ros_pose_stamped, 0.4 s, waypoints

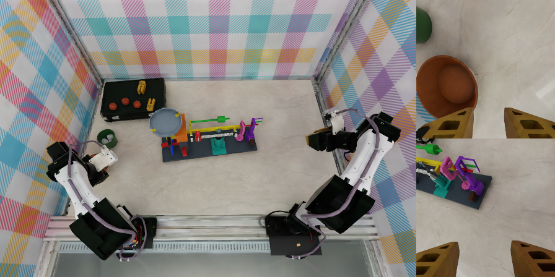R 257 -355 240, 54 54 -64, 51 -82 -26, 43. L 185 412 116, 37 -3 -93, -69 -68 -25, 24. Camera -163 1 960, 50 1 -87, -1 -100 -1
right_pose: {position: {x: 0.2572, y: -0.3550, z: 0.2404}, orientation: {x: -0.885, y: -0.197, z: -0.357, w: 0.226}}
right_gripper: {position: 0.0425}
left_pose: {position: {x: 0.1850, y: 0.4122, z: 0.1164}, orientation: {x: -0.898, y: 0.397, z: -0.180, w: 0.061}}
left_gripper: {position: 0.0240}

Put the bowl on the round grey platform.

right_pose: {position: {x: 0.2571, y: -0.3549, z: 0.2404}, orientation: {x: -0.885, y: -0.196, z: -0.358, w: 0.226}}
right_gripper: {position: 0.0434}
left_pose: {position: {x: 0.1855, y: 0.4353, z: 0.0940}, orientation: {x: -0.898, y: 0.386, z: -0.185, w: 0.103}}
left_gripper: {position: 0.0249}
